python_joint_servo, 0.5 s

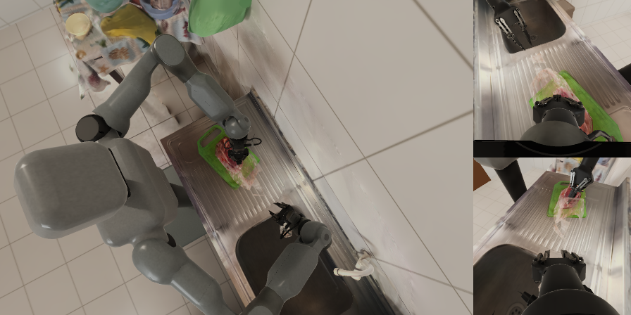R joints 41 25 -95 83 32 18 -74, 415 -299 177, -20 43 -88, 90 43 1, 39. L joints 143 68 -87 -95 -52 22 40, 376 -53 165, -17 -40 -90, -92 38 1, 0. Camera 295 -212 1365, 7 16 -98, 88 -48 -1
right.servo_j([0.710, 0.431, -1.666, 1.445, 0.557, 0.318, -1.284])
right.gripper.move(0.039)
left.servo_j([2.488, 1.186, -1.519, -1.667, -0.899, 0.385, 0.692])
left.gripper.move(0.000)

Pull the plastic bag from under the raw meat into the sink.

right.servo_j([0.825, 0.614, -1.717, 1.605, 0.367, 0.417, -1.275])
right.gripper.move(0.042)
left.servo_j([2.372, 0.958, -1.498, -1.933, -1.116, 0.576, 0.454])
